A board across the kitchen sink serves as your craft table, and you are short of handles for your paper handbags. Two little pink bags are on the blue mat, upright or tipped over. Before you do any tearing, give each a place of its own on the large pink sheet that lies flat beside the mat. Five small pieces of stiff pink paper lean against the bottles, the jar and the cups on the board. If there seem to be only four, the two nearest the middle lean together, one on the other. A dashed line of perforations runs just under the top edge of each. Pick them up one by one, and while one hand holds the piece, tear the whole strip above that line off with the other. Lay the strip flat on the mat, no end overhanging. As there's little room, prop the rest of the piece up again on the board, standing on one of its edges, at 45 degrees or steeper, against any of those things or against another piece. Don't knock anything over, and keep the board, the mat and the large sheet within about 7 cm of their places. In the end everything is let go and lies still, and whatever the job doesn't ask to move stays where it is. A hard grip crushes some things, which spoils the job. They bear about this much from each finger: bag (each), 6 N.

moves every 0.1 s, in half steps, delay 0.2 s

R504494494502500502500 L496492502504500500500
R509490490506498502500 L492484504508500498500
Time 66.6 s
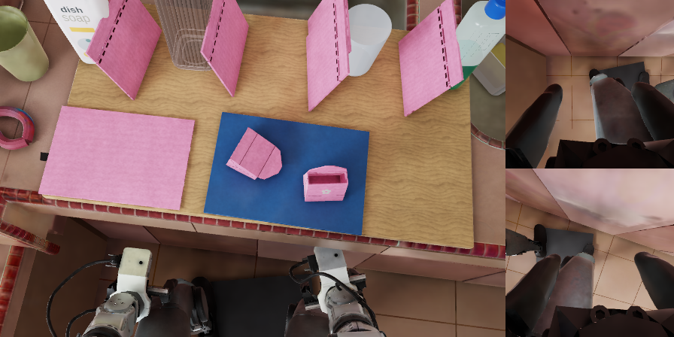C571 R537731279501591542598491519077e532649242 L450735274506592539599498489077e451650238

R511476491512496505500 L485466515518502497500
R515466491516496507500 L481456519522504497500
R530446476525494510500 L472434524532504498500
R536428468533490514500 L472420526536504496500
R521392481549486521500 L468384528550504495500
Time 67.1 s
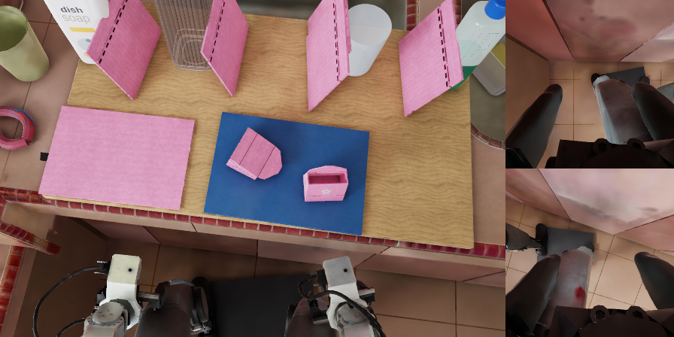C571 R541727272496588548598493520077e535648227 L446729273507587548599498489077e450651225

R511374477551484523500 L464354530562506494500
R494354496557486525500 L472330530569506492500
R481342523561484526500 L478320531571506492500
R482336531559486522500 L496318526565508492500
R487336523555488519500 L507320522561510492500
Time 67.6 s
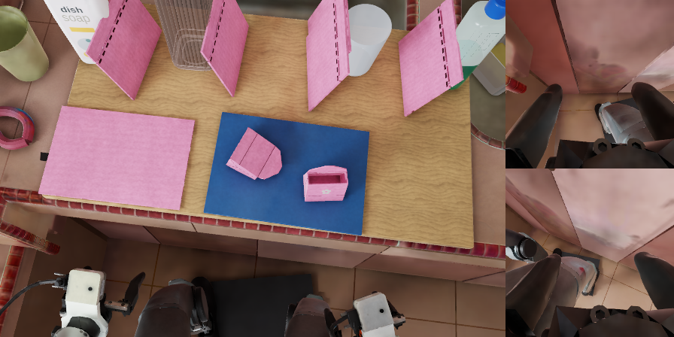C571 R542701268475562574595502530076e540641207 L440702276513561578599498485077e448647206

R487336519551490517500 L517322519557514491500
R487336517551490517500 L523324517553516491500
R490338525541488512500 L548340529536526494500
R492340534535488510500 L574358540522534495500
R497358554516486505500 L595388550504542498500
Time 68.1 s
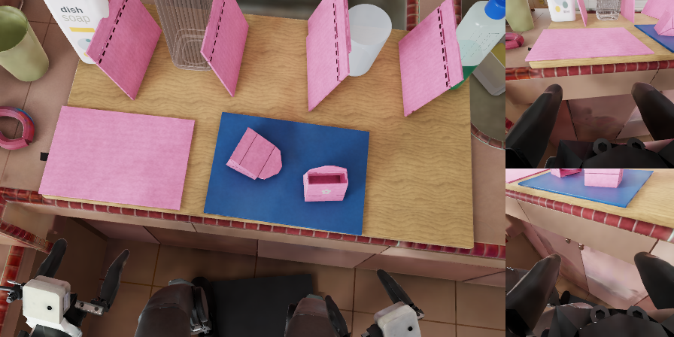C571 R538668271461527588592503540076e542632198 L444666281525526593597500474077e446643200

R500374570502486500500 L607406550496546500500
R504410560494490496500 L584440535490536501500
R505436542494496498500 L559466518488524501500
R509468521 L528490504490510499500
R507482510 L512498497496504500500
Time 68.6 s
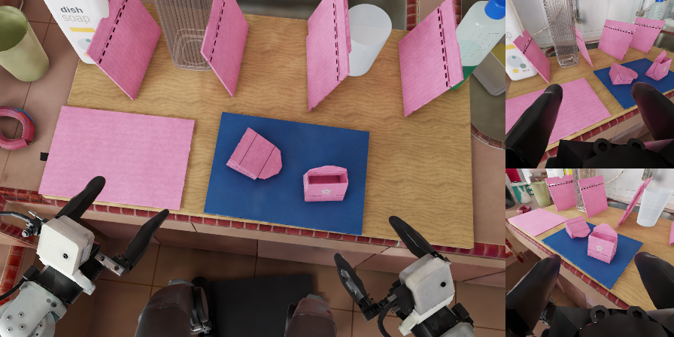C571 R537645283451523584587502550076e553626200 L463646293551525582585500447077e437646211

R508492502 L502500494
R508492502 L500496498
R508492500 L500494498
R508492500 L500494498
R506494500 L500494498
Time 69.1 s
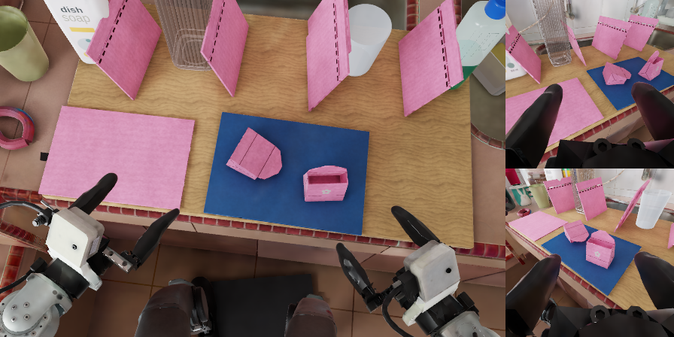C571 R537643284451524584587503549076e555625201 L465647293553527581584499446077e436646214

R502496500
hold
hold
hold
hold
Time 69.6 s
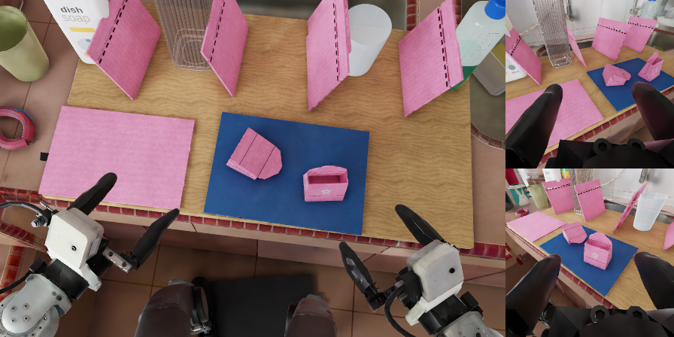C571 R538642284452524584587502549076e555626201 L465646293553526581584499446077e436646214

R481526521492522498500 L443488517498490496479
R461550544484546497500 L386474533499480490479
R447568543478558493496 L349468543497474488470
R448574531476562493500 L345468541497472486480
R461562514481548491495 L380476531497478488484
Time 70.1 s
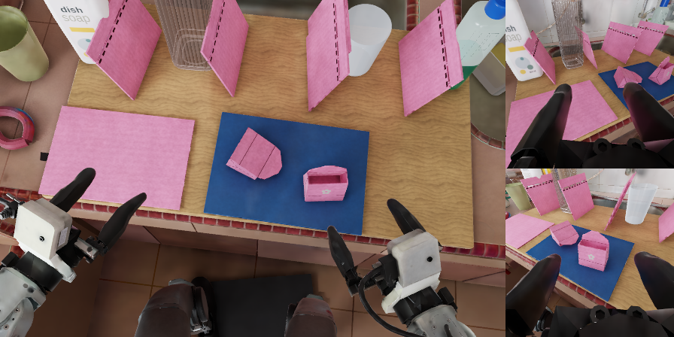C571 R533648291473529592596505527075e552631204 L450642297547524585588497452046e433645216

R470546504485532491500 L413484521497482490492
R482522501492514494500 L453492509498490494500
R486508501496504498500 L478496505
R490502499 L492498502
R490498501 L494500502
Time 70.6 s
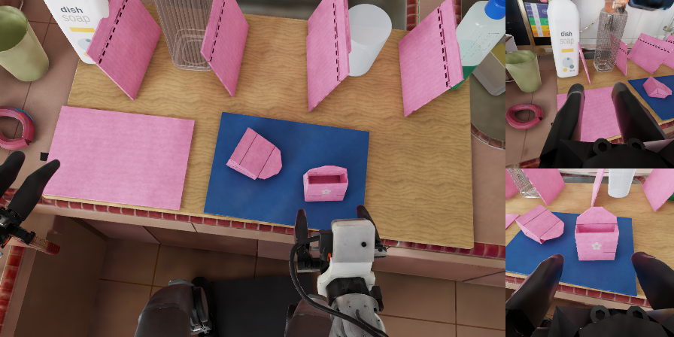C571 R528657292497540591600502502070e543641209 L434639301539523589592491462030e428643221

R490496501 L494498502
R490496501 L494498502
R492494502 L496498502
R494496502
hold
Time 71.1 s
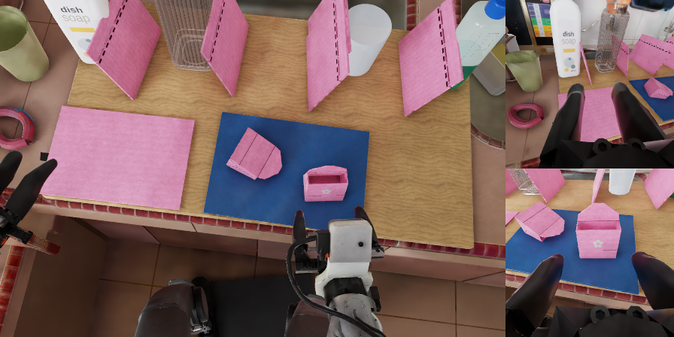C571 R528657292497541591600502502070e543642210 L433639301538523589592491463030e428643221

hold
hold
hold
R507508524
R511518549
R510528561
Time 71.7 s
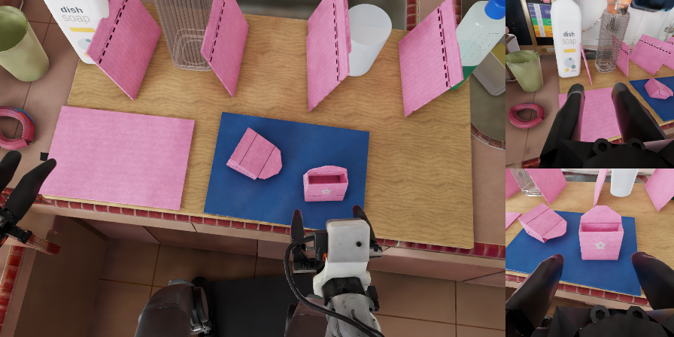C571 R527657293496540592600502503070e543642211 L433639301538523590592491463030e428643221

R507538558
R505532542
R504526528
R503512514498500500495
R504504508500500500495
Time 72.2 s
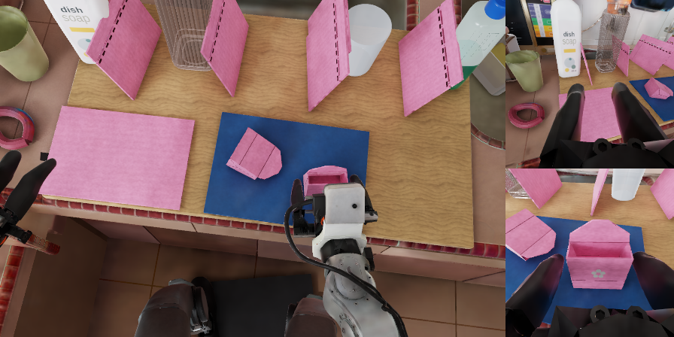C571 R528661304497540592600501503070e542647221 L433639301538523589592491463030e428643221

R502500502500500500495
R502498502502500502495
R502498502500500500495
R502498502500500500495
R504500502500500500495
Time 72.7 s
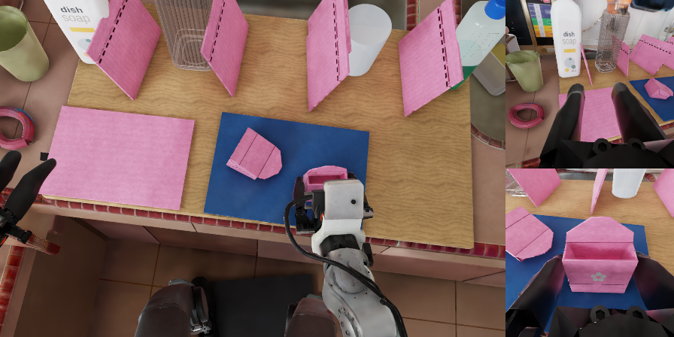C571 R528662306496540592600502503061e542647223 L433639301538523589592491463030e428643221

R504500502500502500495
hold
hold
hold
hold
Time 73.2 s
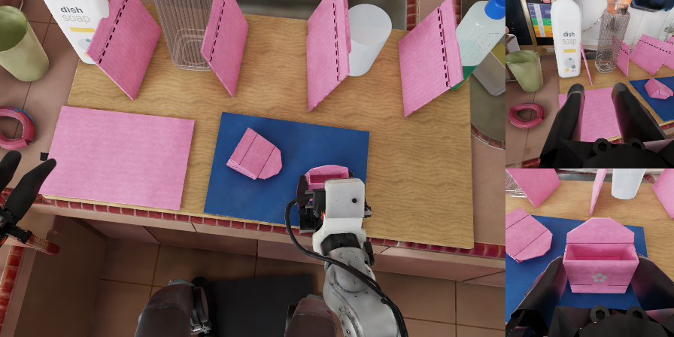C571 R528662306497540592600501503055e541647226 L433639301538523589592491463030e428643221

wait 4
R482468505500496500500
R463436510500492500500
R428410526496474500500
R406410538492460500500
R380438535488448497500
R368470526486442495500
R359506516488440495500
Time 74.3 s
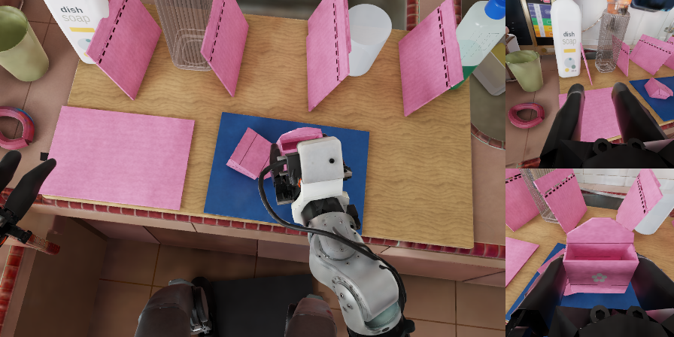C571 R514644314481538590598501520055e538648241 L433639301538523589592491463030e428643221

R347526509492438498500
R346540503496442500500
R348542503502446500500
R348546499504446502500
R348546499506446502500
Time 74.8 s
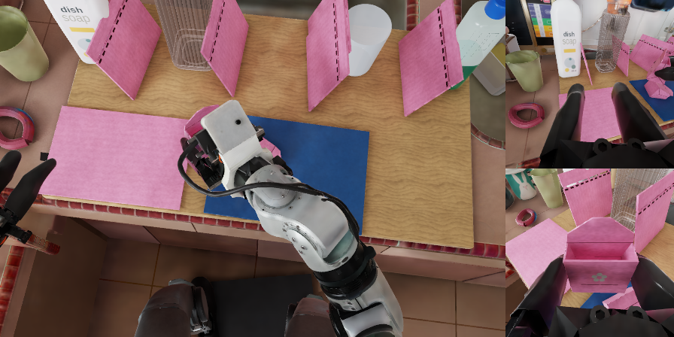C571 R479646318442543569577502564055e531641260 L433639301538523589592491463030e428643221

R360546502506450500500
R374548502506456500500
R412550505504470498500
R445548507504484498500
R474538506504492498500
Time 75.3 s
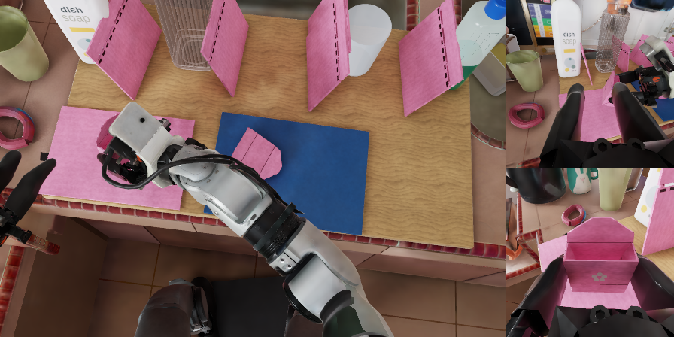C571 R450655318421540546552503586055e519635267 L433639301538523589592491463030e428643221

R484530507504496498500
R492516506506498498500
R496506504
hold
hold
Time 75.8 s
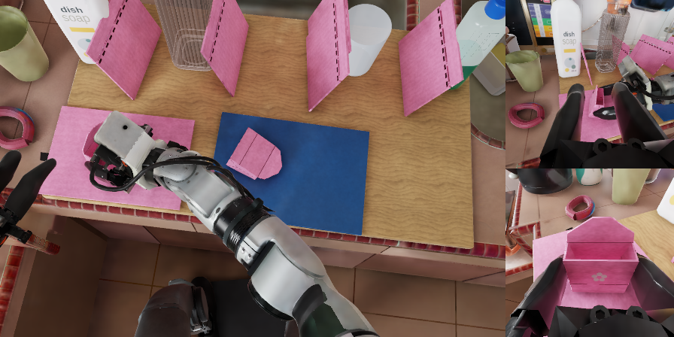C571 R445663319419540543548502588055e510632267 L433639301538523589592491463030e428643221

hold
hold
R500500502500500498513
R498498502500500498513
R496494500502498500507
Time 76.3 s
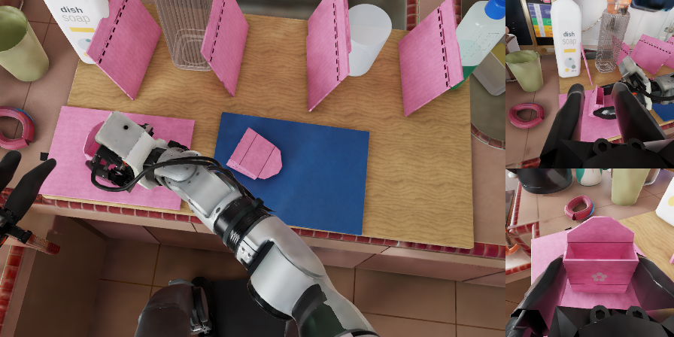C571 R445664320420541543548501588061e510632268 L433639301538523589592491463030e428643221

R494492500
R496494500
R498494500
R502492496500500502509
R506488494500500502509
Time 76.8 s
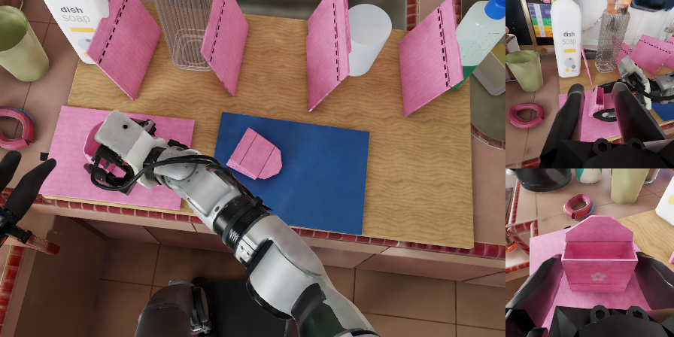C571 R445663320419541543547501588067e510632268 L433639301538523589592491463030e428643221

R519480487
R531472484
R537456476
R542448470
R572442472492498494500
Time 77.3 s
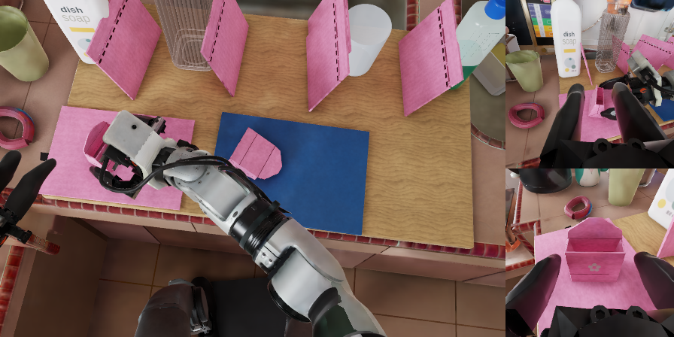C571 R450658318420541544547499588076e519634267 L433639301538523589592491463030e428643221

R603440480489500487500
R627452484485500483500
R637472486483500481500
R643494489485500483500
R643506491487500485500
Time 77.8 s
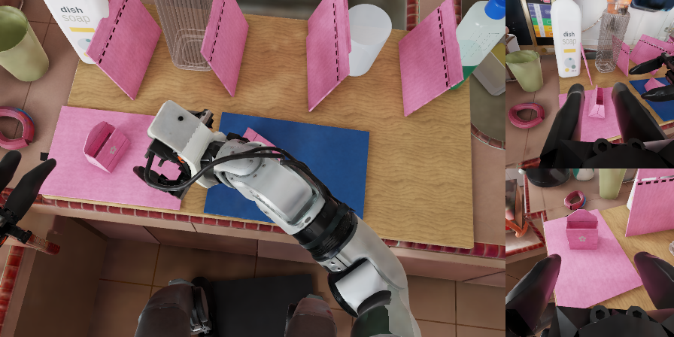C571 R473648315425552541547499588076e537633266 L433639301538523589592491463030e428643221

R635528494488500491495
R624536497492500498495
R594532504
R572520510502502498500
R537504510
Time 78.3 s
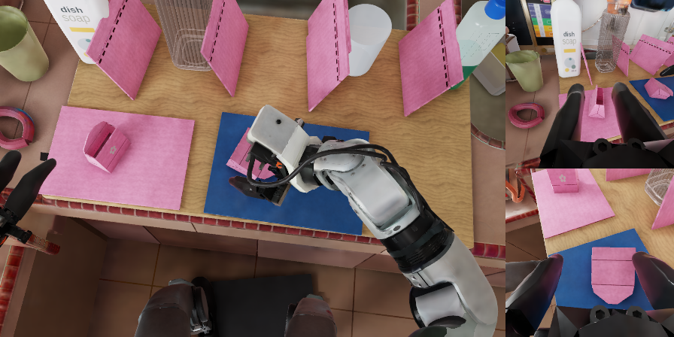C571 R500655312429562534546503589071e553629260 L433639301538523589592491463030e428643221

R523500509
R516498507
R515498509500506500500
R515498509500506500500
R515498509500506500500
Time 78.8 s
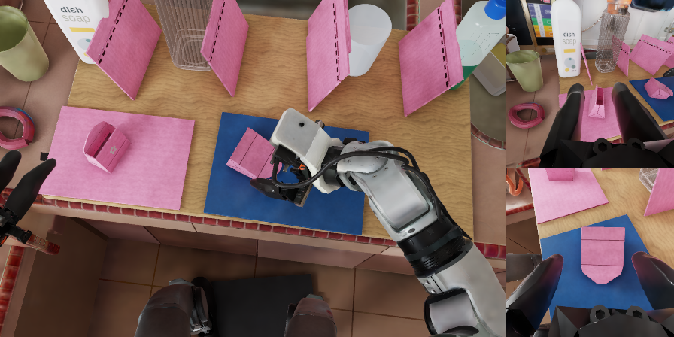C571 R504657313429562534545502589071e556628258 L433639301538523589592491463030e428643221

R510500505
R506500502
R504500502
hold
hold
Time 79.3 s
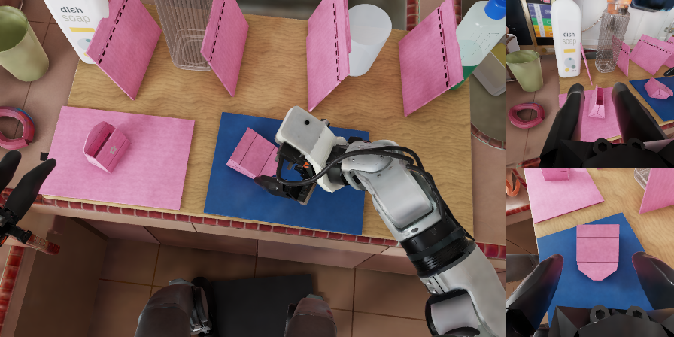C571 R506656314430562536547502588071e557628257 L433639301538523589592491463030e428643221

hold
hold
R483514509
R467528518
R457540523
R459544524
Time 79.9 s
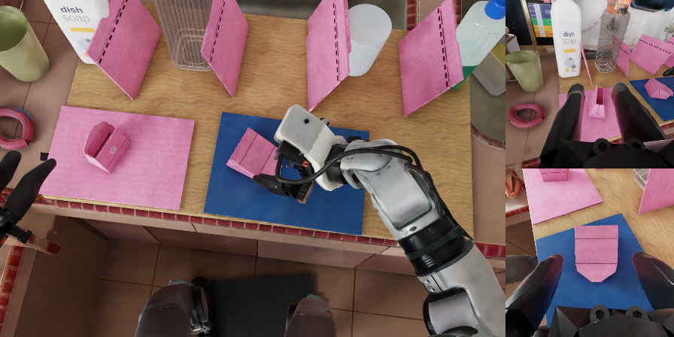C571 R504658315429561536547503588071e555629258 L433639301538523589592491463030e428643221

R469536518
R477526511
R488512505502500498495
R490504501502500498495
R492500500502498498495
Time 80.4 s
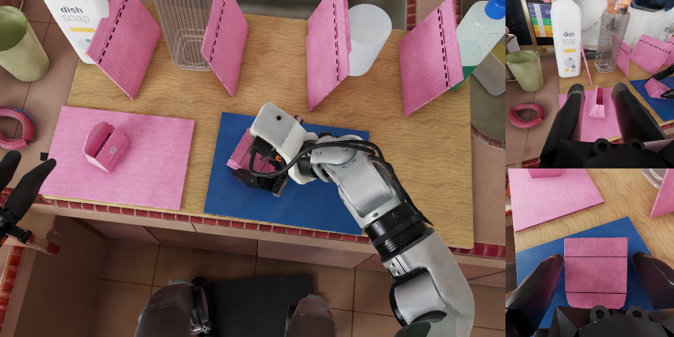C571 R498665319430562536548503588069e548632262 L433639301538523590592491463030e428643221

R492500498500498500495
R492500498500496500495
R492500498500498500495
R494500498500498500495
R496500500500498500495
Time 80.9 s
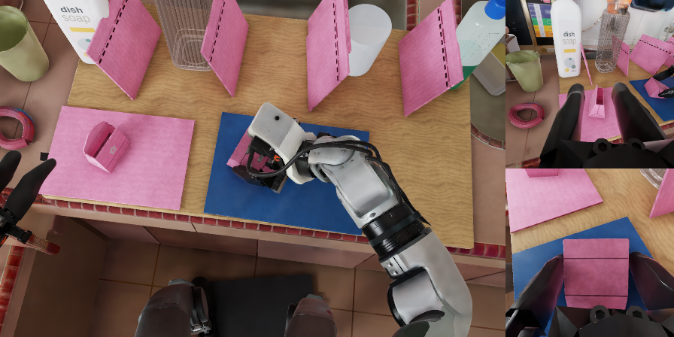C571 R498665319430562537548502588060e548632262 L433639301538523590592491463030e428643221

R496500498500498500495
hold
hold
hold
hold
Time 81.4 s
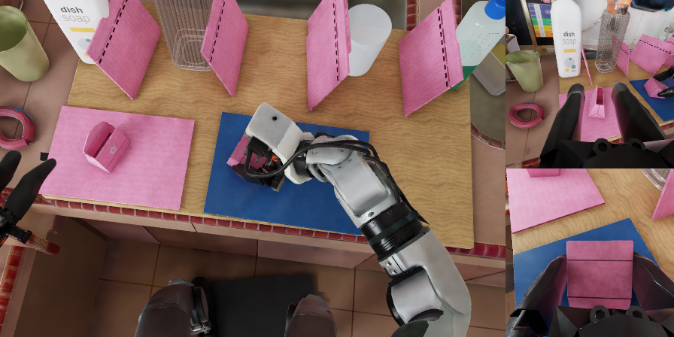C571 R497665319430562536547502588055e547632263 L433639301538523590592491463030e428643221

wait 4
R474474496
R450446493
R405454486
R371474480496500502500
R355500477
R361516480498500496500
R405540486498502494500
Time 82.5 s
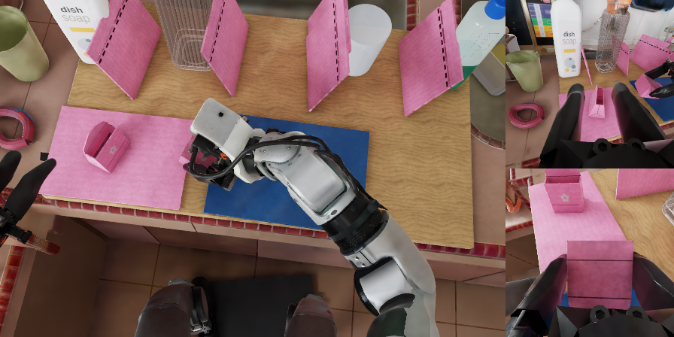C571 R473656315428560535545502589055e536633267 L433639301538523590592491463030e428643221

R446556499500504492500
R478544503502502494500
R492528502
R496512500
R500508498
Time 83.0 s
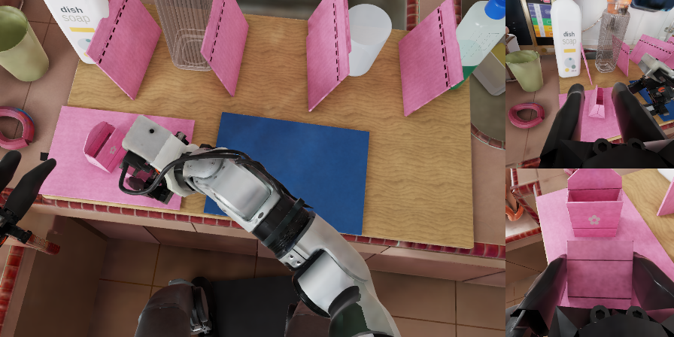C571 R460664314430562535546502589055e522635268 L433639301538523590592491463030e428643221

R500506498
R498502498
hold
hold
R500502498500500498513 L515516543479500511500
R500500500500500500513 L529532586461500520500
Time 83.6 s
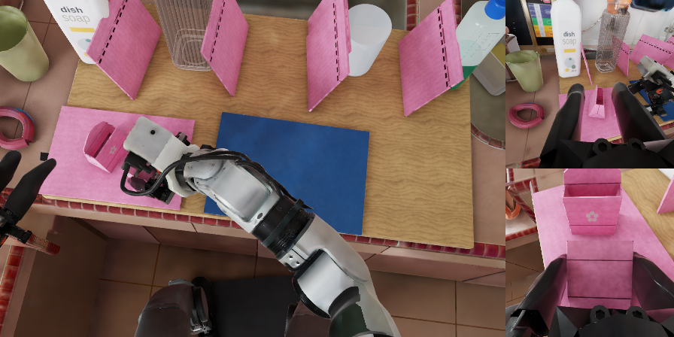C571 R460665314430562535546501589055e523635268 L433639301538523590592491463030e427641226

R508488496500500500515 L538552608451496513500
R515474491500500500509 L538574606448490499500
R529442480506496504505 L536576604457484481495
R548424475510496507500 L536570602466480472495
R568402466539484516500 L524552576475482474500
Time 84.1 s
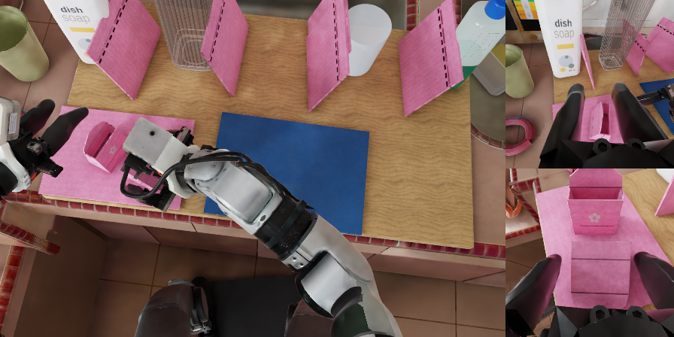C571 R462661313431562536545499589076e528635266 L441644324536546581593484468028e427637246

R580392461565474524500 L513534551485486483500
R593396459589464517492 L505516524494492494500
R592398461602458508492 L507502512
R578424471588464497481 L504492506
R557444477573472492485 L506490506
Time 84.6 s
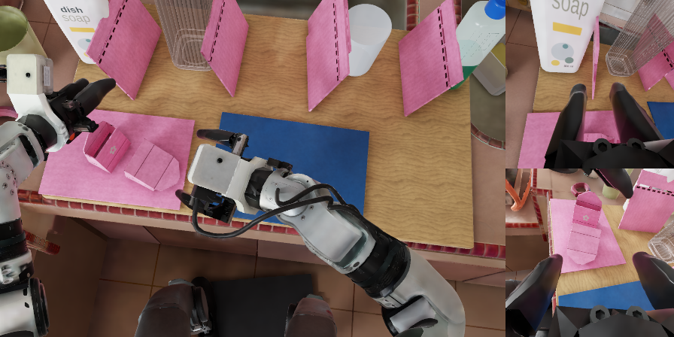C571 R482646306421541546534468588070e548635258 L445653334534551579593468480026e435634257

R529464490542484495493 L506490506
R516482497520494497500 L506490504
R508492504 L506492504
R510498505 L506494502
R510500505 L504496502
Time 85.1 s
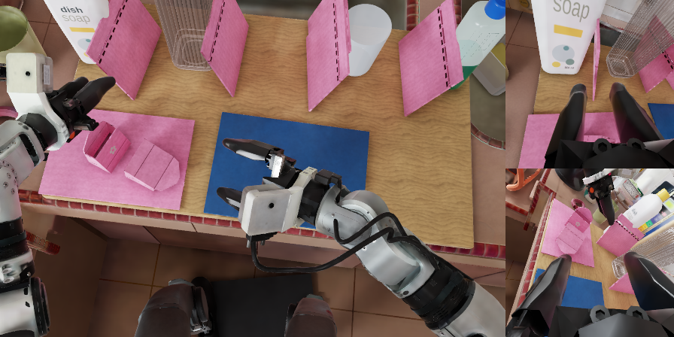C571 R491637301415526545520436574054e560630248 L445652334534551579593469481026e435634257

R508500504
R506500504
R504502502
R504502502
hold
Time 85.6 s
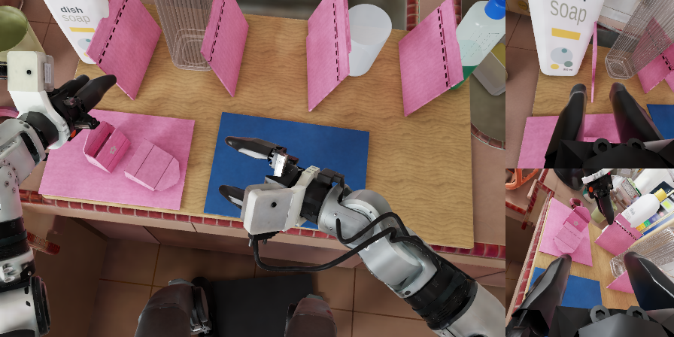C571 R492637302415526546520435573054e561630248 L445652335534550579593469480026e435634258

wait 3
L507506518
L514512537
L517526547
L517536545
L514536539
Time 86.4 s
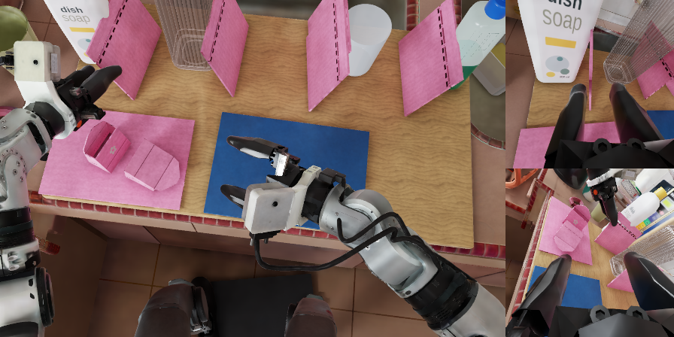C571 R492637302415526546520435573054e561630248 L448652340535549580593469479026e437631261

L510534533
L503526520
L501520510
L500512502498500500474
L502506500500502500474
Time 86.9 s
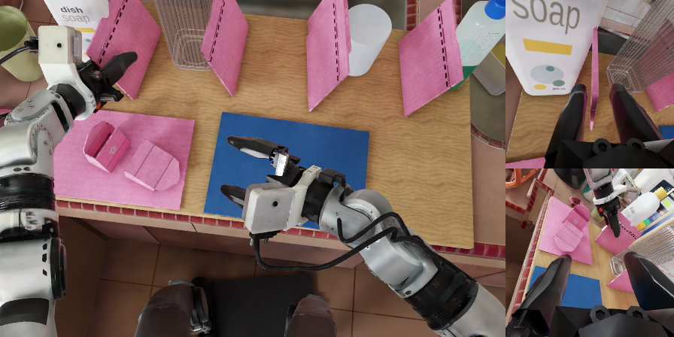C571 R492637302415526546520435573054e561630248 L450657347534550580593469480026e442625267

L502502500500502500489
hold
hold
hold
hold
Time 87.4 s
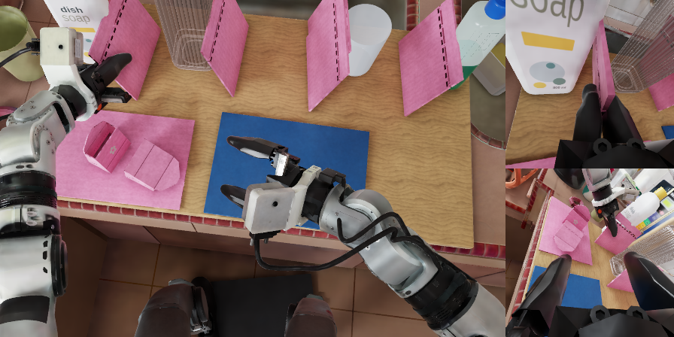C571 R492637302415526546520435573054e561630248 L450658347534550579593469480003e442625268

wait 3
L504486496
L508470492
L507456480504500500498
L504448470510498497498
L493434447520500495498
L488420431528500496498
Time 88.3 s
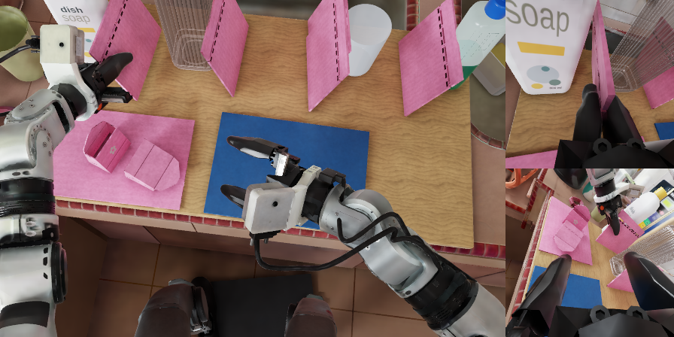C571 R492637302415526546520435573054e561630248 L451654344534550580593470479003e440630263

L487402411538504502498
L492388399544506509498
L516382399546520537498
L544384402544530565498
L569420422543538583498
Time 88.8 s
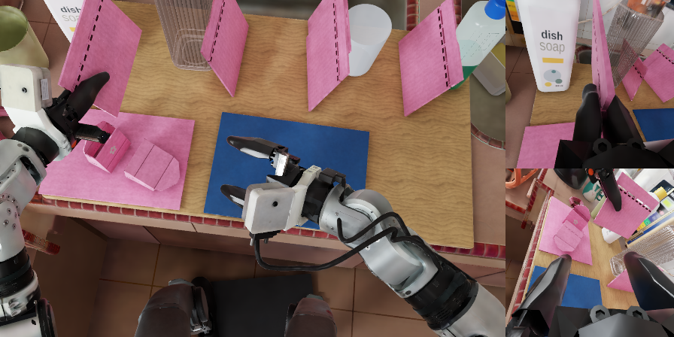C571 R492637302415526546520435573054e561630248 L449638328534533588594480471003e434639251

L586462435541540587498
R527484486531492488500 L585492453545542585498
R556470469562482476500 L586502461551544581498
R566458462578478471487 L582530473556546571498
R554450461578476475487 L579550483559548560498
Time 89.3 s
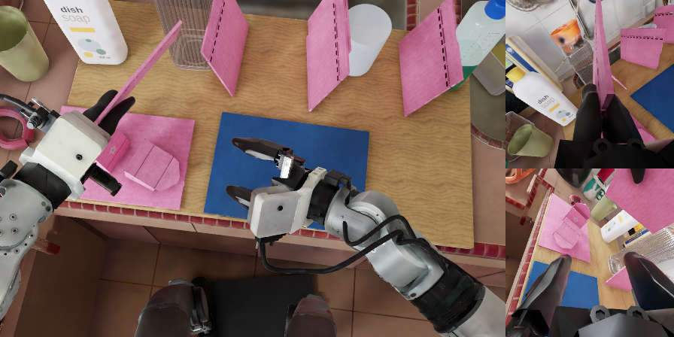C571 R497636300416526548513424564054e563627245 L465623313544526586566555449003e423633246

R542462474559482482488 L577566489561550556498
R529470482545486489494 L577570491563552558498
R514482493524494495500 L559560489549542547498
R508494498510498499500 L541546492534530534498
L516524497517514515498
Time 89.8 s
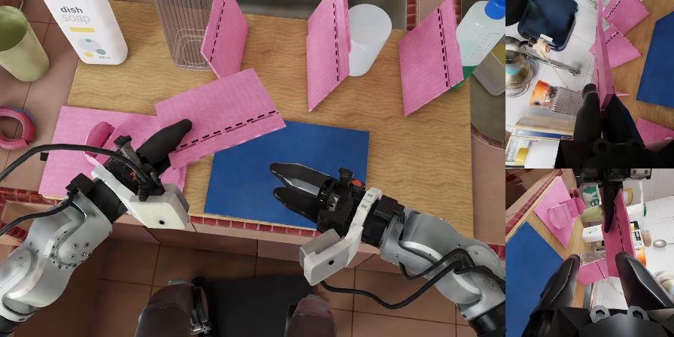C571 R506629293413518546495404527036e569619237 L482633311567514573516593468003e420630244

L502508502508504504498
L496500504
L494496506
L494496506
L492496506
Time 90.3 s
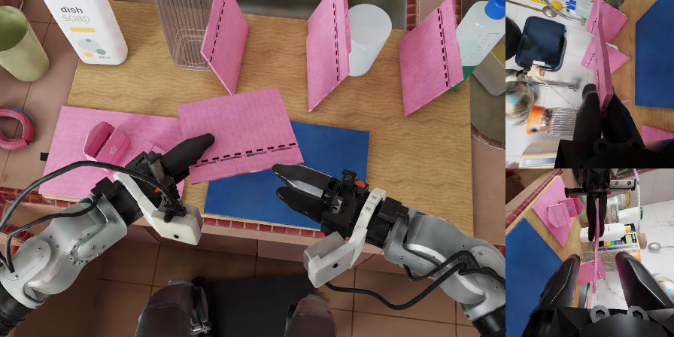C571 R506629293413517546495404526036e569619236 L486637310571514569507596473003e421630245

L492496506
L496496504
L498498502
hold
hold
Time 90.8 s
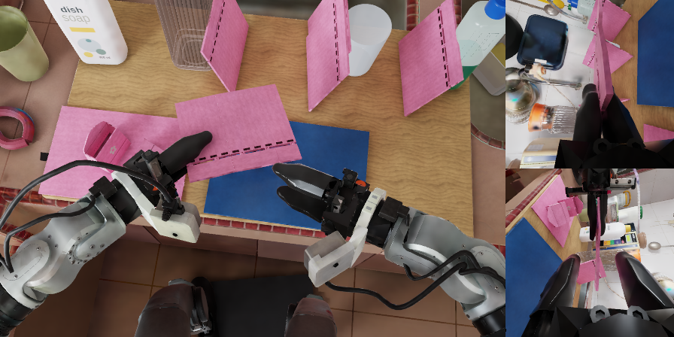C571 R506629293413517546495404526036e569619237 L485636311571513570508596474003e421631245

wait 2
R477500511
R455502521
R438508526498500498493
R438516524496500496493
R455516517496500496495
R469514510
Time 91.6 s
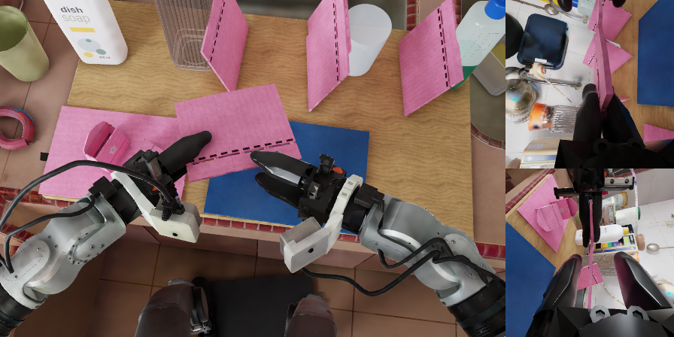C571 R497628298413515546497403526030e566624242 L485636311570513570508596474003e421631245

R484510503498500496471
R490504501500500498471
R494502500500498498486
R494498498
R494498498
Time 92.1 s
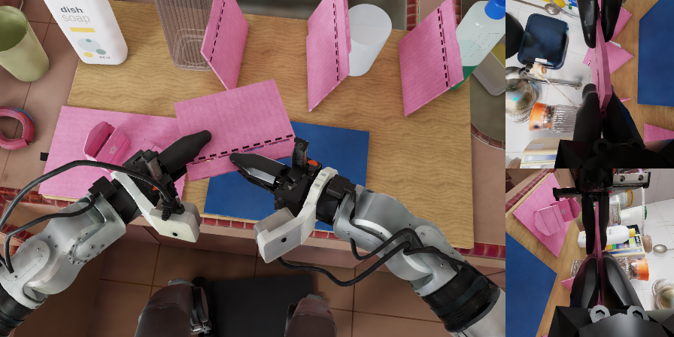C571 R494630300413518547495404528002e563627246 L485636311570512570509596474003e421631245

R496498498
R498496492
R501494486
R509492481
R517488477
R528486474 L496500504
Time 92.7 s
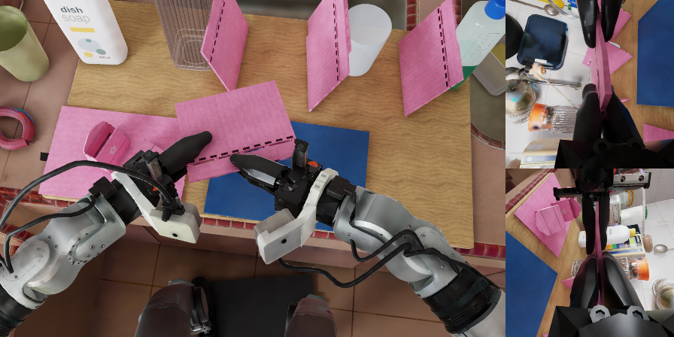C571 R495630298414519547494404528002e564626244 L485636310571512569508596474003e421631245

R535484476 L492502508
R531482484 L496500504
R521482489
R510486495
R506492498
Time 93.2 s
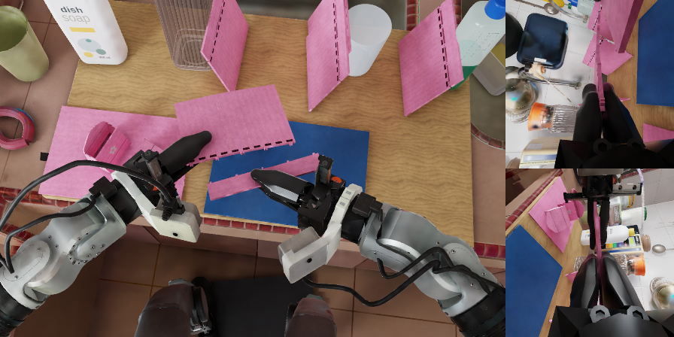C571 R500629294413519546493404527002e568622239 L485636311570513570508596474003e421631245

R504496500
hold
R504498500
R504498502
hold
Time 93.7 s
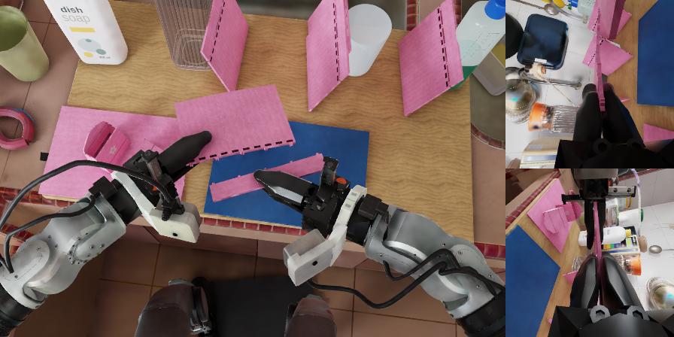C571 R501628293413518546494404526002e568621239 L485636311571513570508596474003e421631245

hold
hold
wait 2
R507540545473510482498 L480474503471490474498
R515578587444518465498 L460450506443480447498
R523614616414534471498 L448430505422476425498
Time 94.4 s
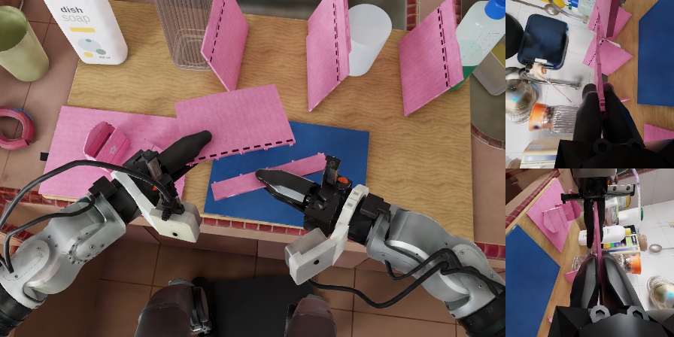C571 R501628295413519546493404528002e567621240 L484636311570513570510596473003e421630245

R529634614397546486498 L448426505417476421498
R528640602394554504498 L446430505417474421498
R529636592401558512498 L444436503415472421498
R525618556435542508498 L434462502416464425498
R519600523468522502498 L424488503416458431498
